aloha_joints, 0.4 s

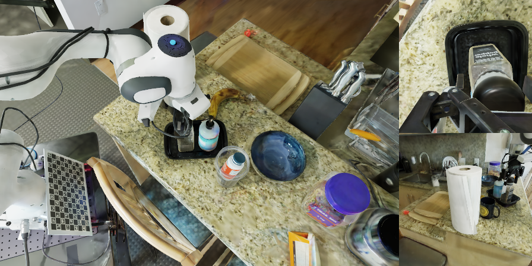R joints -13 -4 16 -118 0 115 19, 535 27 141, -1 -1 -100, 30 96 -1, 72. Camera 460 -380 887, 15 44 -89, 96 -27 2
[-0.234, -0.064, 0.284, -2.068, 0.006, 2.013, 0.336, 0.83]

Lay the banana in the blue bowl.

[-0.236, -0.058, 0.283, -2.048, 0.010, 2.002, 0.330, 0.83]
